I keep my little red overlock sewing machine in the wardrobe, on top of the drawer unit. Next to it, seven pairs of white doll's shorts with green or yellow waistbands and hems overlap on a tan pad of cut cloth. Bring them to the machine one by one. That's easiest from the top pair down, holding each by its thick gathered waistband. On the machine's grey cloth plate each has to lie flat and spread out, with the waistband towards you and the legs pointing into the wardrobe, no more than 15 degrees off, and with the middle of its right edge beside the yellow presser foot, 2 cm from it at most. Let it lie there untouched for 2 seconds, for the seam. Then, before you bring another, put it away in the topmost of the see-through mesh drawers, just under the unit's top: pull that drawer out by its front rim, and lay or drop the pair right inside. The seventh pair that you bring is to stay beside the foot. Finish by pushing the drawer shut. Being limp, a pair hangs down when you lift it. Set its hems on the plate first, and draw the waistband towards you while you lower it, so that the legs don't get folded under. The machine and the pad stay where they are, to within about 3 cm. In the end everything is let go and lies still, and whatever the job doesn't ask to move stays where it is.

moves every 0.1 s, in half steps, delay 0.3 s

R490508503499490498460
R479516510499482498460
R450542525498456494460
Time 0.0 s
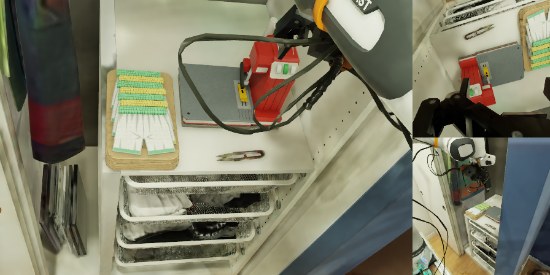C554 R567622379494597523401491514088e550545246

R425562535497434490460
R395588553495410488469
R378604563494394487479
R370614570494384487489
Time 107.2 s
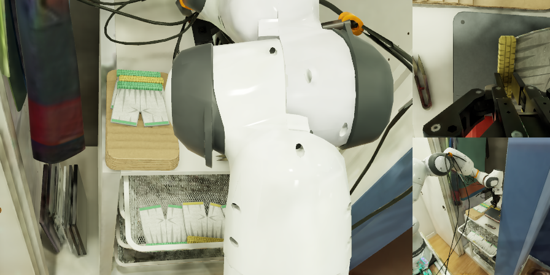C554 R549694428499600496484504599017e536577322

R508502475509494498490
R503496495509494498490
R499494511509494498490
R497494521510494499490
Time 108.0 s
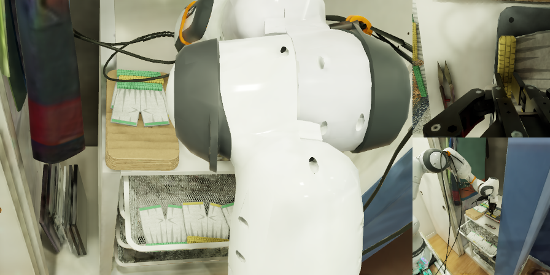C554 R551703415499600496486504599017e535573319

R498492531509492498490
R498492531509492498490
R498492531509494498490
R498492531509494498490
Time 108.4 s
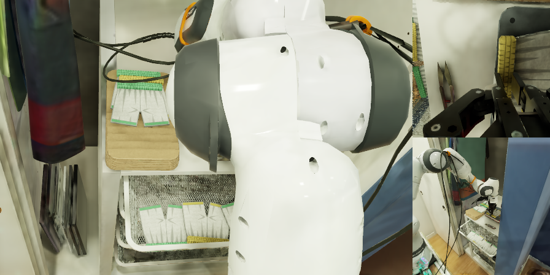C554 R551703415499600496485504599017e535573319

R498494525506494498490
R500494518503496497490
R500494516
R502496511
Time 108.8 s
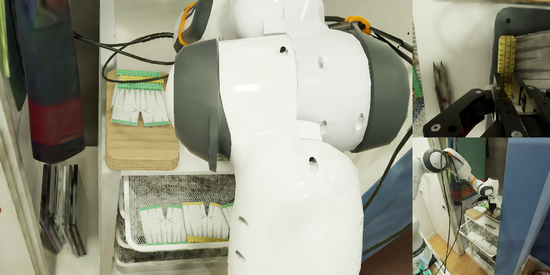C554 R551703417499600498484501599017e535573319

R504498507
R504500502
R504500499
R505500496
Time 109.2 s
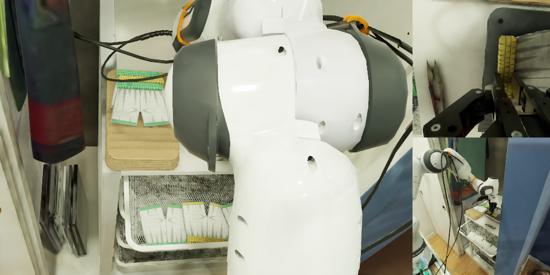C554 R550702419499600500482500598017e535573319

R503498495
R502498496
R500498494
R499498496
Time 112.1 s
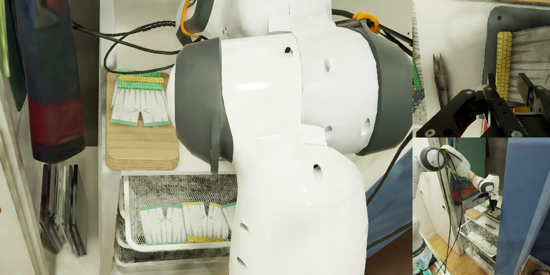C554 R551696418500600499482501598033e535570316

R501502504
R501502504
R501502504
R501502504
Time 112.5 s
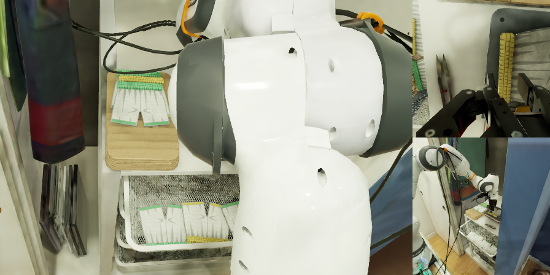C554 R551695417500600499482501598033e536569316

hold
hold
hold
hold
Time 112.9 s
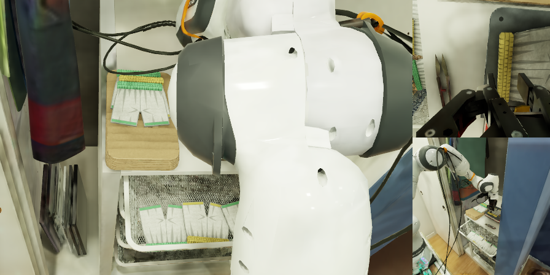C554 R551695418500600499482500598033e535570316

R500514506
R499526508
R499540508
R498552510
R496554511
R495550510
R495534512
R495522512
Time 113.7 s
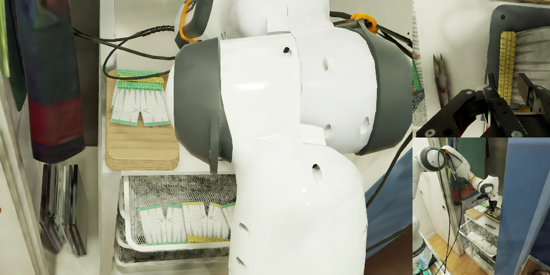C554 R552700417502600499482501598033e535571317

R493512514
R493508514502502506500
R493506514502502506500
R493506514501502507500
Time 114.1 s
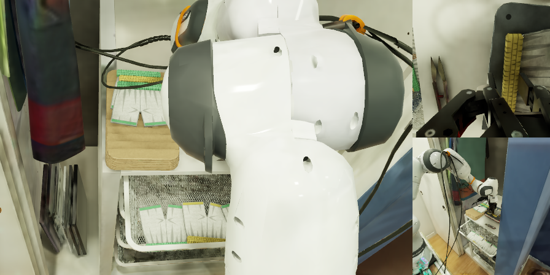C554 R552703417503600499481501598033e534573319

R494508511
R498506510
R501506507
R500504503
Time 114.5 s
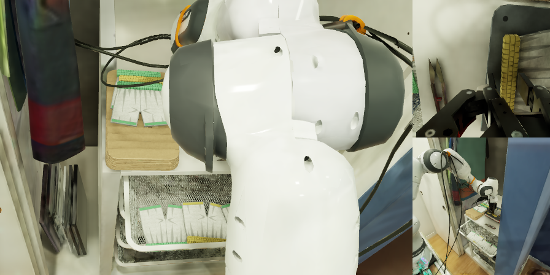C554 R551704418501600500483500599033e535573319

hold
hold
R497498497
R499496496
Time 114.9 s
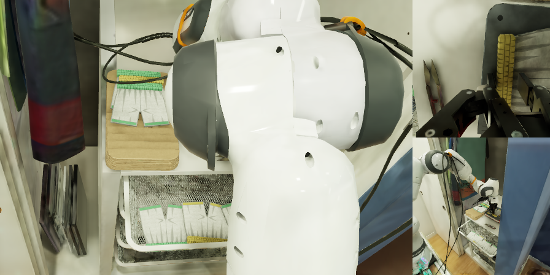C554 R551705419500600500483500598033e535574320

R499496496
R500498497
R500498497
hold
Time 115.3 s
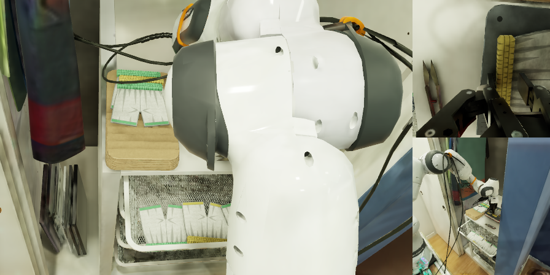C554 R551705419500600500482500598033e535575320

hold
R502498499502500499467
R502496499502500499467
R502496499502500499471
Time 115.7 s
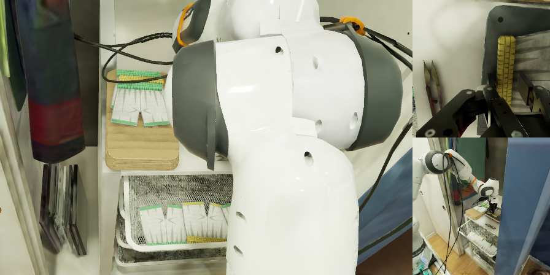C554 R551705419499600500482500598033e535575320

R502498496499500498481
R502498496499500498483
R502498496499500498483
R502498496499500498483
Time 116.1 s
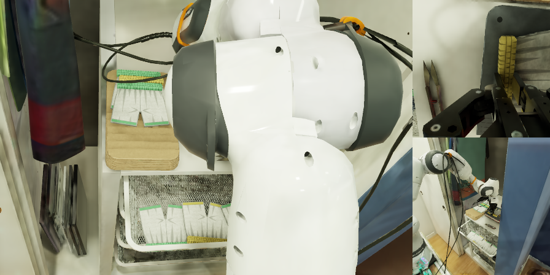C554 R551704419499600500482500598017e535575320

R502498496
hold
hold
hold
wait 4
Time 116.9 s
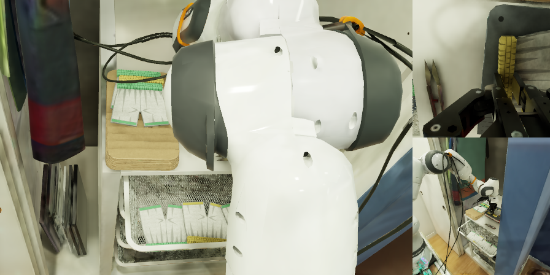C554 R551704419500600499482501598017e535574320

R500486494
R501474492
R497438479
R497406466
R494370447
R489344433
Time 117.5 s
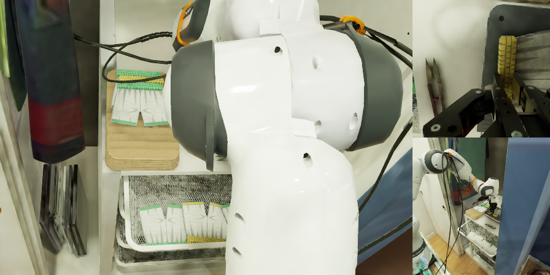C554 R551703419500600499481501598017e535573319

R476356402
R465380377503504503490
R449430346503506503490
R437470325503506503490
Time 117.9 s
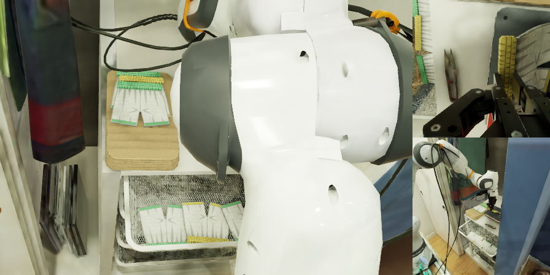C554 R551683413502600499481502598017e537562307

R430496315504506505490
R427506317507506505490
R432512329507506505490
R434516340508506506490
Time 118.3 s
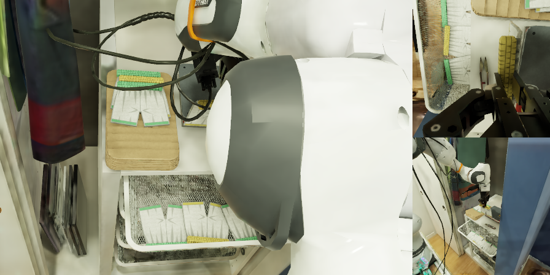C554 R546674394502600497483503599017e542552291

R445544381510504505490
R457574416511504506490
R473616463510504505490
R485648497507504502490
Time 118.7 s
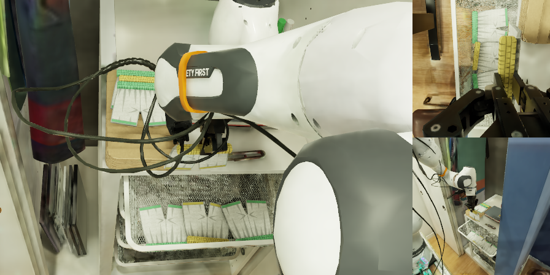C554 R535679366502600496485505599017e548546275

R491658521506504500490
R497664537
R501648541
R502628543
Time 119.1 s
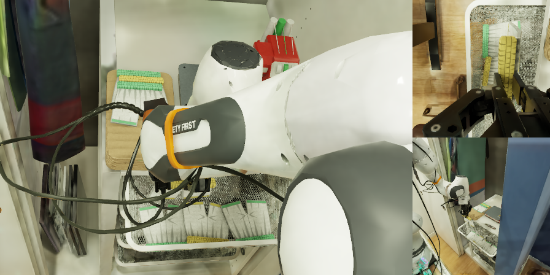C554 R532695358498600498486501599017e545547278

R507594544
R507566542
R505538540
R504518536
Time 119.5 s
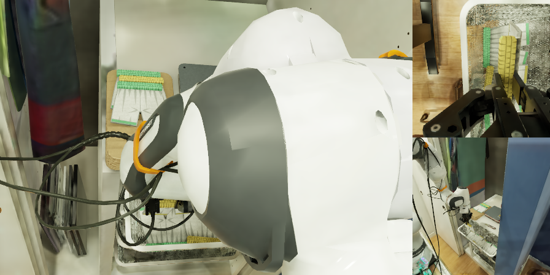C554 R531712359500600498486502599017e535553293

R502508533505502503490
R501504528505502503490
R501506526
R501506526
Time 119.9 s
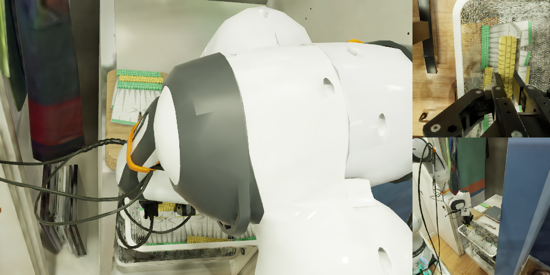C554 R532718360501600497486503599017e532557300

R503506521
R502508514
R501506507
R500504503
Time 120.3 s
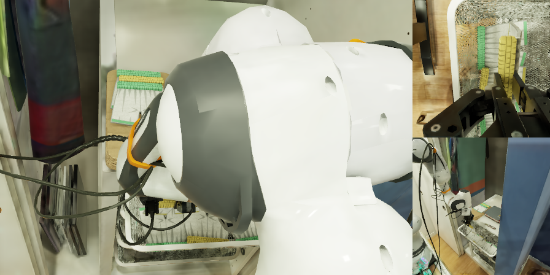C554 R532718363500600499487501599017e533558301

hold
hold
hold
hold
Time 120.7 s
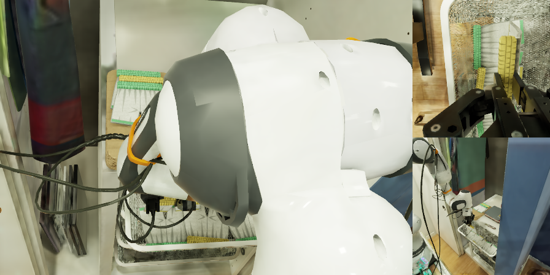C554 R532719364500600500487500599017e532559302

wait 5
R499496498500500500516
R499496498500500500516
R499496498500500500516
R499496498500500500507
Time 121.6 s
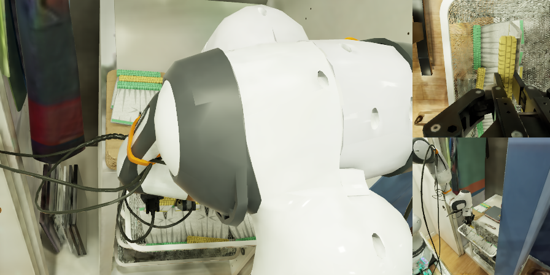C554 R532719364500600500487500599017e532559302

R497488500500490500500
R497480500500482500500
R490454501500454500500
R487430500499432498500
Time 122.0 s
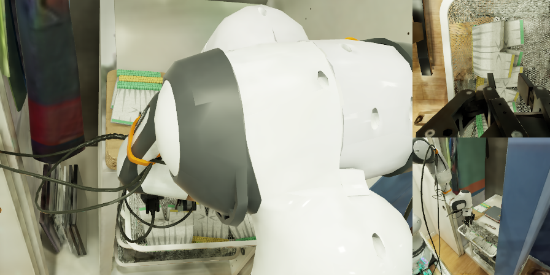C554 R532719364500600500486500599033e533558302

R484410500499410498500
R484396500497400500500
R484406503497404500500
R488420505497414500500
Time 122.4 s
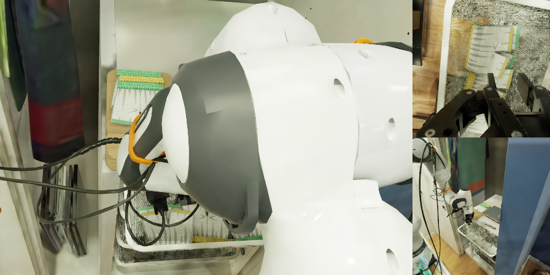C554 R530713366500600501459499591033e535556297

R492444509497422497500
R495462512497426497500
R490474522496412495500
R488476532496396495500
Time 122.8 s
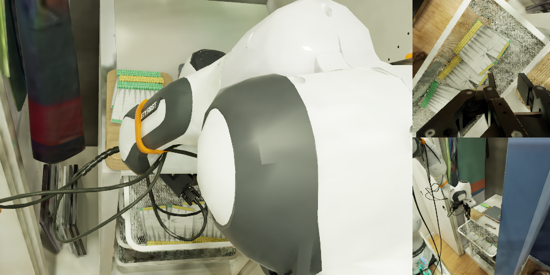C554 R526700368498600502423498564033e539551289

R484480546498382494500
R482482555498376494500
R480490562498372494500
R478498569498370494500
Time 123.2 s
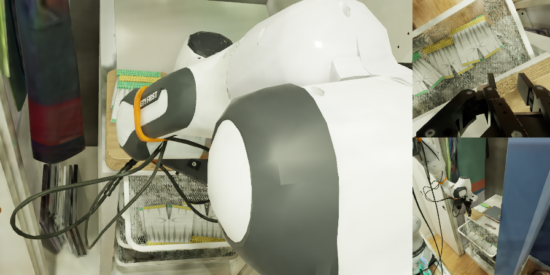C554 R523695372498600501402498521033e540550287

R479506571498372494500
R482512571498376494500
R484516564496392493500
R489516557495404494500
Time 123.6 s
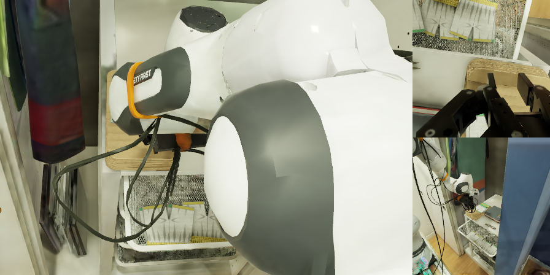C554 R518690380498600502410499457033e539551289

R488516560495424494500
R488514566496438495500
R480516596498440494500
R472518627498436494500
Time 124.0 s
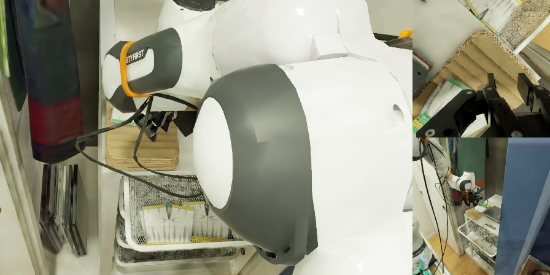C554 R515690388498600501442500418033e538554295

R466522656496428495500
R461530679496424495500
R464540679496426495500
R467546673496432495500
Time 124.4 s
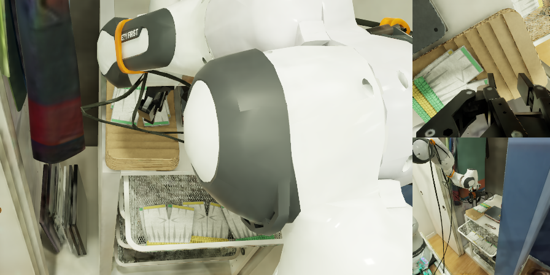C554 R512688399498600502467501406033e537558302

R476560647496454495500
R484566625497474497500
R492564592497488497500
R496556566497494497500
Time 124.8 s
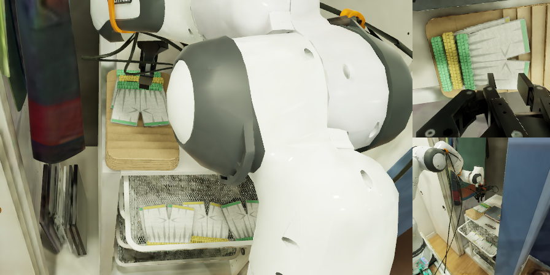C554 R505689423499600501505501400033e534572317

R502542543497496497500
R504530526
R506522516
R506518510
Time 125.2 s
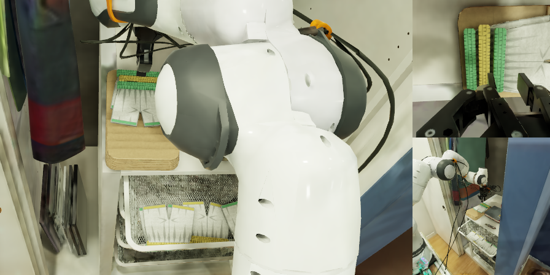C554 R503695434499600501509501400033e533582325

R507518508
R507520505
R507520505
R504518505
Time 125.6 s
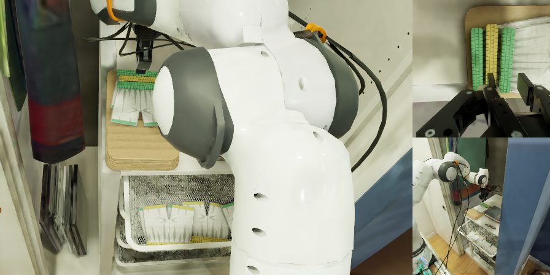C554 R503695435499600501510501401033e533585327

R501510502
hold
R497496500
R499492498
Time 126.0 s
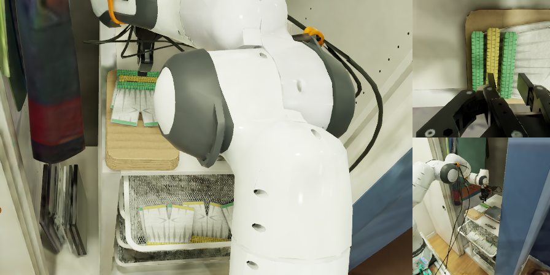C554 R504698436500600500511500401033e533587328

R500494497
R502496496
R502498496
R502498496
